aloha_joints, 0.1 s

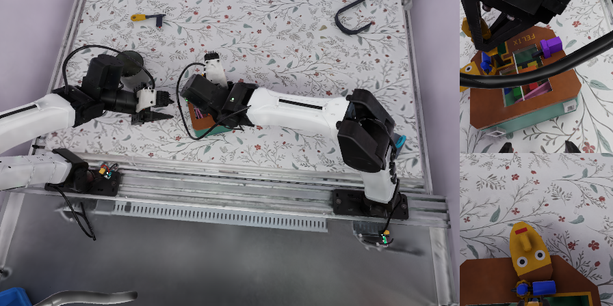R joints 70 121 94 -32 35 44, 263 50 114, 69 21 -70, 27 -96 -1, 11. L joints -28 67 27 -6 40 48, 196 168 109, 16 -81 -56, -97 -4 -23, 36. Camera -154 -21 854, 31 2 -95, 8 -100 1
[-0.496, 1.163, 0.471, -0.105, 0.690, 0.838, 0.39, 1.223, 2.111, 1.644, -0.557, 0.610, 0.777, 0.11]

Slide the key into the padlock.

[-0.496, 1.163, 0.471, -0.105, 0.690, 0.838, 0.40, 1.210, 2.142, 1.694, -0.513, 0.550, 0.777, 0.00]
